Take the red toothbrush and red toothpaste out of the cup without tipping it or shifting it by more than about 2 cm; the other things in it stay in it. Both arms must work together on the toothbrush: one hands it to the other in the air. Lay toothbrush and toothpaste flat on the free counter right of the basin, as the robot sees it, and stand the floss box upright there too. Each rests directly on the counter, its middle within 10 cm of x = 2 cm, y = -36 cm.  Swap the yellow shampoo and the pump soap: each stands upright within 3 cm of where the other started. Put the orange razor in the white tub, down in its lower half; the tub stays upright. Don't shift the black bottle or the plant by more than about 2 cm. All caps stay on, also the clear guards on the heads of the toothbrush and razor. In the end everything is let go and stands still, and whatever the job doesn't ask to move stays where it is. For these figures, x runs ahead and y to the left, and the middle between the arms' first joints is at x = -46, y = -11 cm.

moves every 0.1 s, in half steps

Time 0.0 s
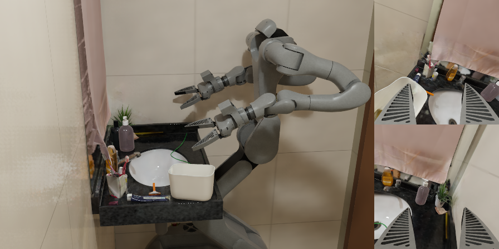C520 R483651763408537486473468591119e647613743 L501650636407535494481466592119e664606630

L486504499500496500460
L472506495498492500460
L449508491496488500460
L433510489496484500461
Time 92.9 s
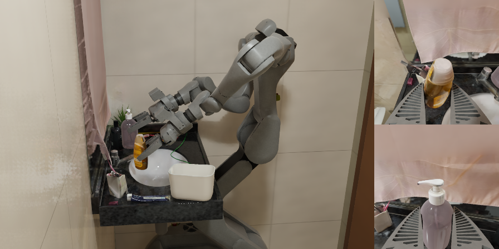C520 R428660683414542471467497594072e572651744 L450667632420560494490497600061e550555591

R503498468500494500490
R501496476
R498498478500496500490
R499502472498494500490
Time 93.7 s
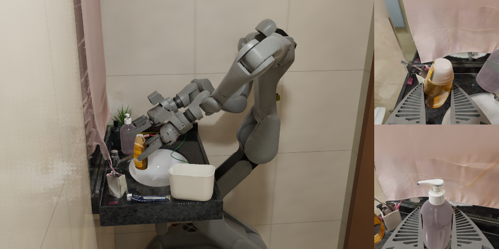C520 R429662671417543465460498592072e568650743 L450667632420560494491497600061e550555591

R497504474
R498504482
R496510483500496500490
R490516485
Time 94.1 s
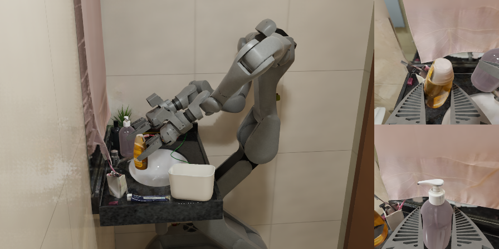C520 R428663667417543463458498591072e566650743 L450667632420560494491497600061e550555591

R488520485500496500490
R490520483
R488522485500496502490
R490522483
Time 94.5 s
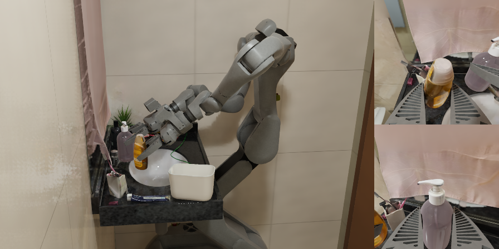C520 R426668663418542461456498590071e565650744 L450667632420560494491497600061e550555591

R487522489500496500490
R491514489
R489516493
R487520493
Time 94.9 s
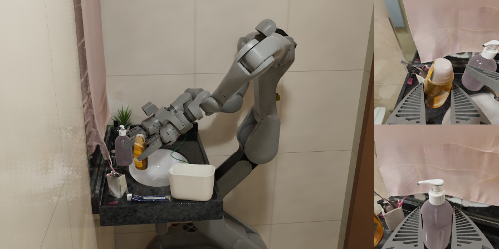C520 R423672661419543460455498589071e563649744 L450667632420560494491497600061e550555591

R485524490
R485522490500498500490
R485520488
R485520490500496502490
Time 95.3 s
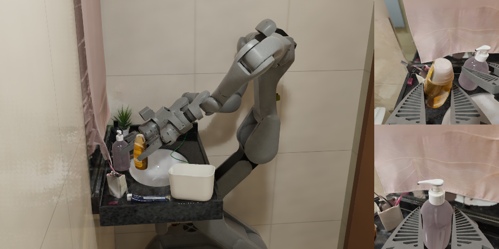C520 R421677660419543459454498589071e561649744 L450667632420560494491497600061e550555591

R491512493
R488514499
R484518496
R482522496
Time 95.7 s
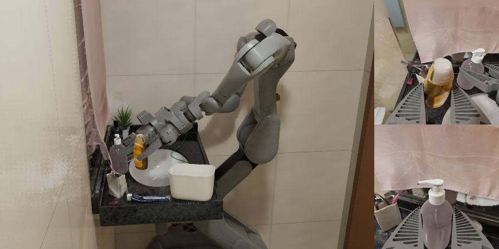C520 R418681659420542458453498588071e559649744 L450667632420560494491497600061e550555591

R488510495
R488508495
R487512493
R490510495500500500521
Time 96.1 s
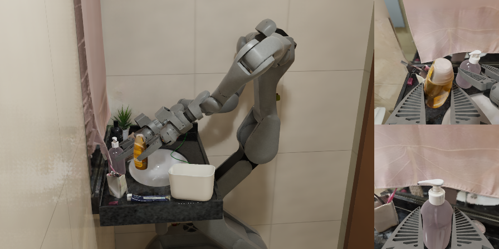C520 R416684659420542458453498588072e558648744 L450667632420560494491497600061e550555591

R496500496500500500521
R498496496500500500519
hold
hold
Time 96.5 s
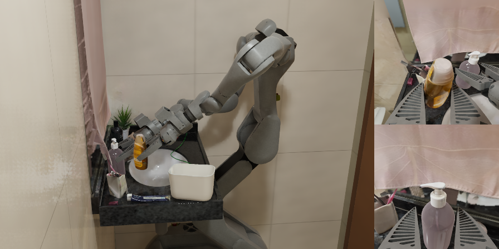C520 R415684658419542458453498588090e558648743 L450667632420560494491497600061e550555591

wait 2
R512494505
R521486510
R534476522
R543472527
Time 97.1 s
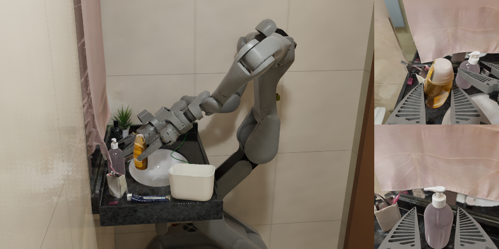C520 R420679660419542458453498588090e561649745 L450667632420560494491497600061e550555591

R547470527
R550472525
R538480522
R528488517
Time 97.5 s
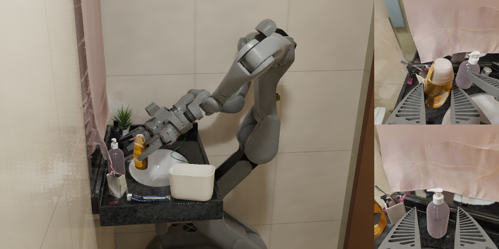C520 R428672664419542458453498588090e566651748 L450667632420560494491497600061e550555591

R515498512
R508504505
R502506504
R502504502
R502504502
R502504502
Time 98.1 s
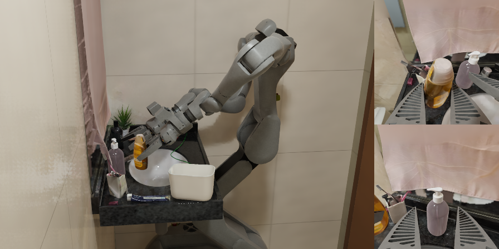C520 R429672665419542458453498588090e567652749 L450667632420560494491497600061e550555591

hold
hold
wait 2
R505498513
R508496523498504500500
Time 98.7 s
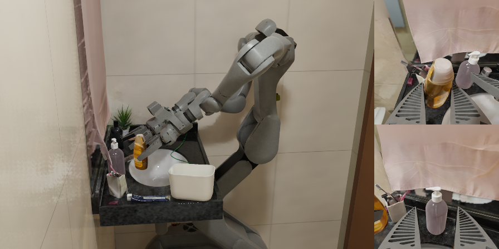C520 R429672667419542459454498589090e568652749 L450667632420560494491497600061e550556591

R510496523 Le518518486
R512498521496504500500 L497500506e520522484
R511496525496506500500 L503506508500502498490
R511496525496506500500 L501504512
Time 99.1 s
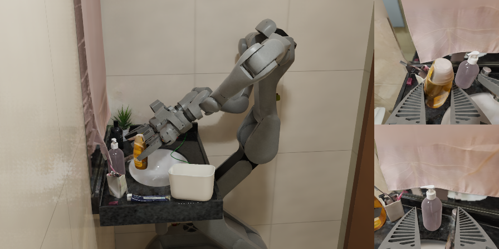C520 R431671672418542461457500590090e572653751 L450668633421560494491497600061e552558589

R511494525496506502500 L496500516
R511494527496506502500 L496498518500502502490
R511494527496506500500 L498498516502502500490e505512494
R509492527496506500500 L497496514500504500490e509512493
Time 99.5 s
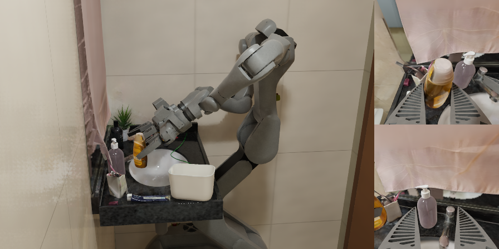C520 R433670678416541463461502592090e577654753 L450667636420560496492497600061e551559590

R512496523496506500500 L496500520
R511498525 L495500528500506500490
R511494525496504500500 L497500532502506500490
R511494525496506502500e526500501 L495500532500506500490
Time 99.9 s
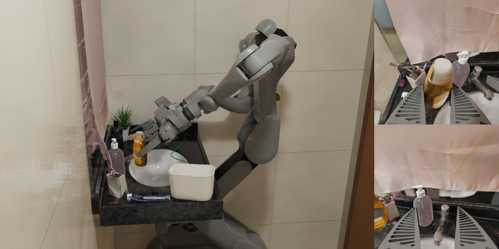C520 R436669683415540466464504593090e581654754 L449667641420560498496497600061e549559590

R512496523496506500500 L492498533
R510492523496506500500 L495500532500504500490
R510492521496506500500 L494500534500506500490e485506508
R510496517 L495500526
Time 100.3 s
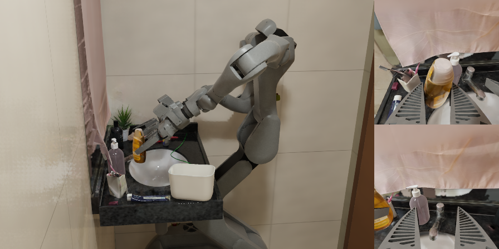C520 R438668688414540468468506594090e585654754 L447667647420560501499497600061e545559593

R508496519498504500500 L498502522500504500490
R510496523496504502500 L497502526
R511496525496506500500 L493498531500504500490
R512494523496506500500 L493500531500506500490
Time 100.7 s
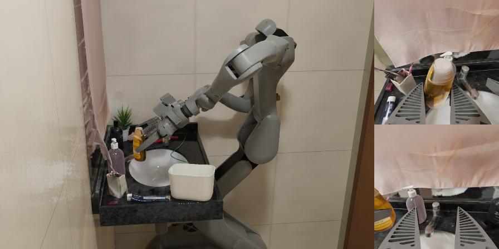C520 R439668693413539470471508595090e589654756 L447667652420560503502497600061e541559595

R510494523496504500500 L493498529
R510494523496504500500 L491498529500504500490
R510492523496506502500 L491500529500504500490
R508494517 L494500521
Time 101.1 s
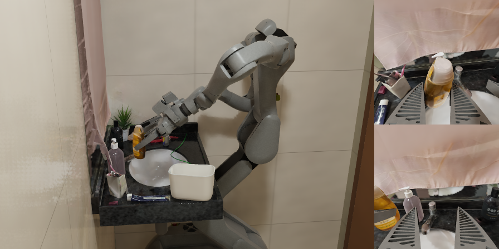C520 R442667698412539472474510596090e593654756 L446667658420560506505497600061e538559598

R508496521498504500500 L493498523500504500490e482490518
R507492525498506500500 L491498525e480488520
R511494525496506500500 L487494531500506502490
R512496523496506500500 L487494531
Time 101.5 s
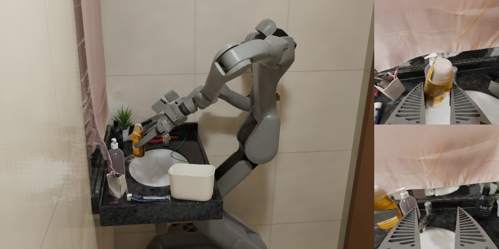C520 R443666703411538475478512597090e596653757 L445667664420560508508497600061e534558602

R510494523496506502500 L491498529502504500490
R509492525496506502500 L491498529502504500490
R509492527496506502500 L491498531500504500490e479492524
R506494519 L491498525e481490524
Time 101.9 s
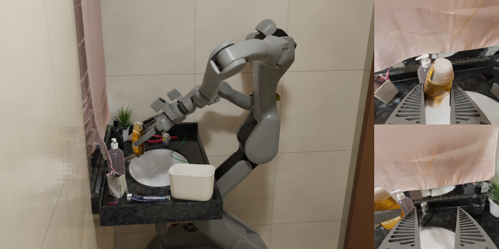C520 R445665708410537478482514597090e601652758 L444667669421560510511497599061e531558605

R508494519496504500500e519494492 L489496525500504502490
R508492523496504500500e523492492 L489496525
R512494523496506500500 L489496531502504500490
R512496523496506500500 L491498531500504500490
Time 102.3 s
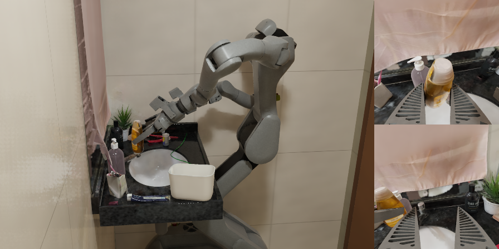C520 R447665713410538479485516597090e604651758 L442667674421560512513497599061e528557609

R509492527496506502500 L491498531500504500490e481490528
R507490527496506502500 L493500531500504500490e481490530
R510492523496506500500 L488494533500506502490
R508494519 L489494525
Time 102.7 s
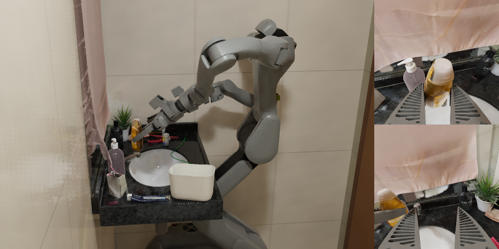C520 R449663718409537482488518598090e608650758 L441667680421560514516497599061e525556614

R508494519496504500500 L489496525
R508494521496504502500 L491500529500504500490
R510492523496506502500 L491500531e485490529
R510492523496506502500 L493500531500504500490e484488533
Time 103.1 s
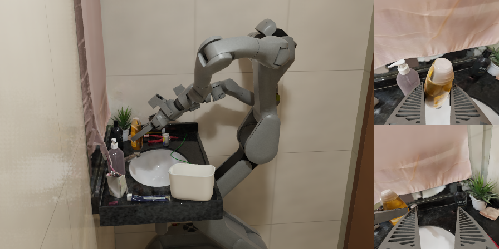C520 R451663723408537485492520598090e611649759 L440667685422560516518497598061e522555618

R509492525496506500500 L488494535
R509492527496506500500 L488494533502504500490
R509494525496506500500 L488496533502504500490
R508496519 L493500523
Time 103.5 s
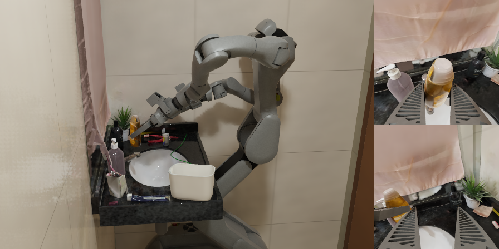C520 R453662728408537487495522597090e615647759 L438667691422560518520497598061e520554623

R508492521496504502500 L493500525500504500490e491490527
R508492523496506502500 L493500529e490488533
R510492523496506502500 L486492535500504502490
R509492525496506500500 L488494535502506500490
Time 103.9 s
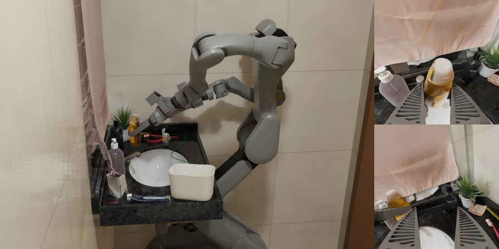C520 R455661733407536490499524597090e618646759 L437667696422560520523497597061e518553628

R509492525496506500500 L490498533
R509494525496506500500 L492500533500504500490e491496527
R509494525496506500500 L492500535e490494533
R508492521496504502500 L491496527500504500490
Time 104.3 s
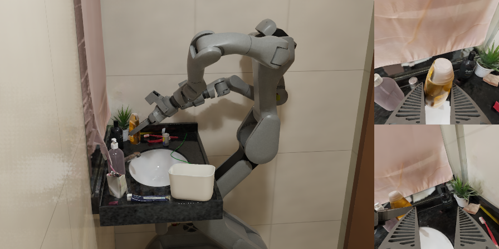C520 R457660738407537492502526597090e621644759 L436668702423560521525497597061e517553633

R508492521496504502500e519488490 L489496527
R508492521496506502500e517488488 L489500529502504500490
R509492527496506500500 L490506533
R509492529496506502500 L493508531500504500490e493502531
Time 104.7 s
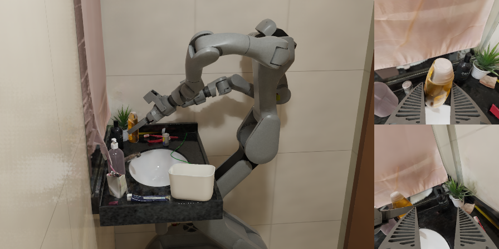C520 R459659743407536495505528596090e624642758 L434668706424560523527497596061e516553636

R509494525496506500500 L492506533e492500533
R510494523496506500500 L488502535500504500490
R509494525496506500500 L488500537502506500490
R508496519 L493506525
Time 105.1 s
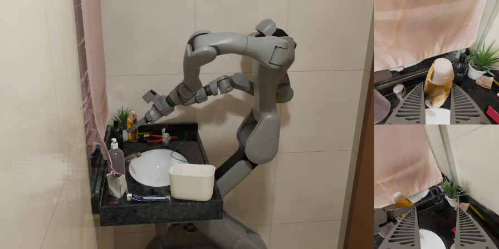C520 R461659748407537497509530595090e627640757 L432669712424560525530497595061e515554641

R506492521496504502500 L493508523
R508490523496506502500 L491512527500502500490
R509492525496506502500 L491514531500504500490
R509492527496506502500 L493516531
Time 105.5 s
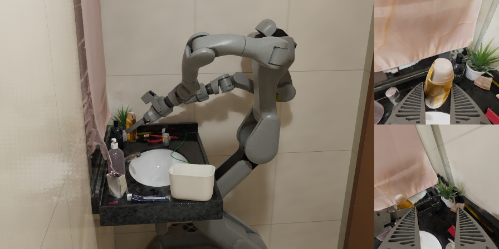C520 R463658753407537500512531594090e629639757 L430671716424560527532498595061e514556644

R509492525496506502500 L493516529502504498490
R509490525496506502500 L493516529
R509492525496506502500 L489514529500504498490e497510526
R506492519496504502500 L493510525e497506524
